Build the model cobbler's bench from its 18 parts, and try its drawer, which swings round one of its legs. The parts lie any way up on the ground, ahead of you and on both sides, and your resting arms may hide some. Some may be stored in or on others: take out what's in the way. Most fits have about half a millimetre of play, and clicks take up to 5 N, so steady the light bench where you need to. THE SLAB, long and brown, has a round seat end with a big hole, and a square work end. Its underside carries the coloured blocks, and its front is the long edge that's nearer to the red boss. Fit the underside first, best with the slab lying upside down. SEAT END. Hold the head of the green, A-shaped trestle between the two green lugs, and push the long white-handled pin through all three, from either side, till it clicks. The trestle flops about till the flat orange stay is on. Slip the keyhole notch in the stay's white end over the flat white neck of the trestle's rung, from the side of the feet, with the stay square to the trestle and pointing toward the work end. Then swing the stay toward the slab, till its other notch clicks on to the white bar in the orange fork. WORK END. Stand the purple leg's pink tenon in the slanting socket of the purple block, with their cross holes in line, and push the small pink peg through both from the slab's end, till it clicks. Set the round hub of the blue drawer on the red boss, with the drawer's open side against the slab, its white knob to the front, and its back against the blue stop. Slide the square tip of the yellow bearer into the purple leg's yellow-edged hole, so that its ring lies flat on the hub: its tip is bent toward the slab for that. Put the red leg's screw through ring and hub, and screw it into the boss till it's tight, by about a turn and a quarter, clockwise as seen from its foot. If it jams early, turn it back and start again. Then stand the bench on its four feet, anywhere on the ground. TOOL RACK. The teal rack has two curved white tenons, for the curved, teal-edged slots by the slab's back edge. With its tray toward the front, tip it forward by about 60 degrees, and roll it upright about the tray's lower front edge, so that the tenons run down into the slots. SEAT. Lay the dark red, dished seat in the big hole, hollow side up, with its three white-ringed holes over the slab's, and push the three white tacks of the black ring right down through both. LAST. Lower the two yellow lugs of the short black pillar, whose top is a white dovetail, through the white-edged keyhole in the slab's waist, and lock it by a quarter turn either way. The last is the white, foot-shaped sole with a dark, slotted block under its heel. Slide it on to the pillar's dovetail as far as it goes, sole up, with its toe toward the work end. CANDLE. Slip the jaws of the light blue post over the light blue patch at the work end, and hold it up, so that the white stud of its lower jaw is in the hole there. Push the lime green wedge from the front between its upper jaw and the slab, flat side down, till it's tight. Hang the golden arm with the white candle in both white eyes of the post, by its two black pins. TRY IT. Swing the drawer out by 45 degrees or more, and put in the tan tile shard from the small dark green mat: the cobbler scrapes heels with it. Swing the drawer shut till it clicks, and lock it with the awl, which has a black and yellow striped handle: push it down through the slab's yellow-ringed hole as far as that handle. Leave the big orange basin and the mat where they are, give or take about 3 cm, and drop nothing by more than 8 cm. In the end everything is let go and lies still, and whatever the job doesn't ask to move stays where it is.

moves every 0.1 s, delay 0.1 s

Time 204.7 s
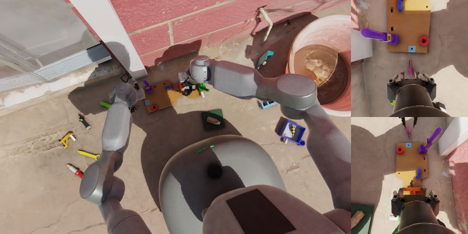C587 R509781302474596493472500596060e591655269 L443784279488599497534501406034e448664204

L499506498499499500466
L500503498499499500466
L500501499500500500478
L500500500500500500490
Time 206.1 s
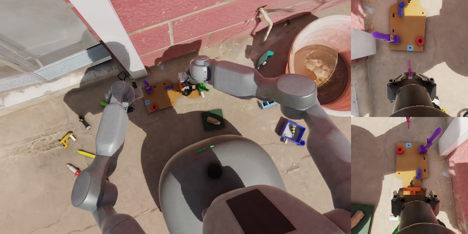C587 R509781302474596493472500596060e591655269 L443773278488599496535500406011e443662200

hold
hold
hold
hold
hold
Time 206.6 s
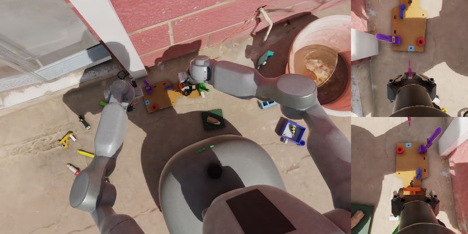C587 R509781302474596493472500596060e591655269 L443771279488599496534501406011e442661199

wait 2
L501502509508501502490
L503505517516502503490
L507506518518504503490
L507504520518504503490
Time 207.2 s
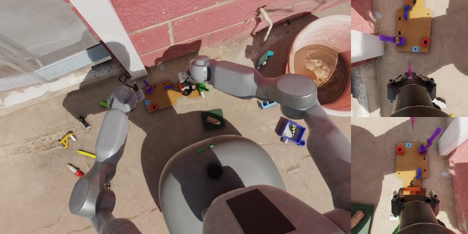C587 R509781302474596493472500596060e591655269 L443773284484598514531519407011e441664192

L507503521518503503490
L505504519518503503490e511517474
L505505518517503503490e514518475
L507506518517502502490
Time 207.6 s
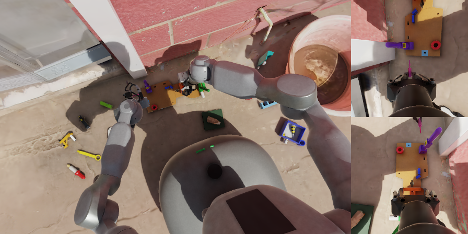C587 R509781302474596493472500596060e591655269 L444775292481591537526541413011e443668184

L506510512511501501490
L503515503503500500490
L500513502
L499510503501500500490
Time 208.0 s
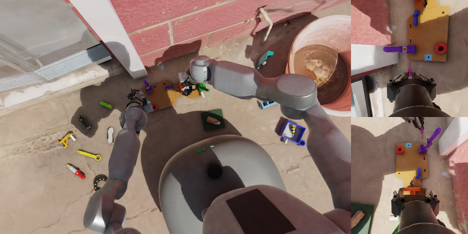C587 R509781302474596493472500596060e591655269 L446779295480585548524552418011e447673180

L500507503
L503504502e509506499
L506502503e510507499
L509502503
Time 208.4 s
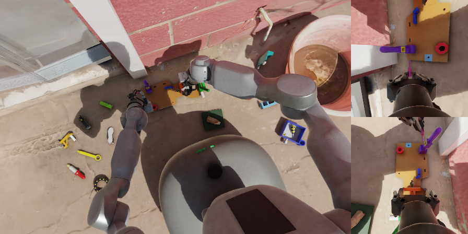C587 R509781302474596493472500596060e591655269 L446781296480585549523553418011e450674180

L507502503
L504501501
hold
hold
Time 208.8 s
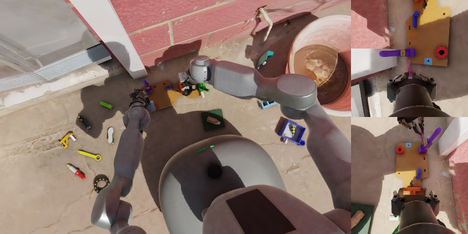C587 R509781302474596493472500596060e591655269 L448782297480585549524553418011e451676180

hold
L502501502501501498490
L504501502501503496490
L503501501501502497490
L501501501
L503501501
